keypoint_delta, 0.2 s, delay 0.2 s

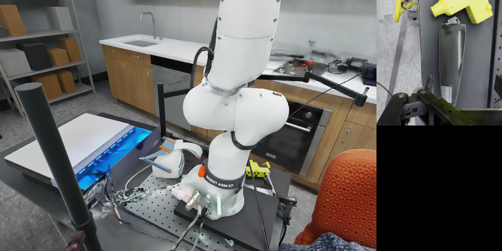R 181 525 741, -7 96 -27, -47 -27 -84, 80. Camera 634, 0 53 85, 100 0 0

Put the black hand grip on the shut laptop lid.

R498551496500499501499500501
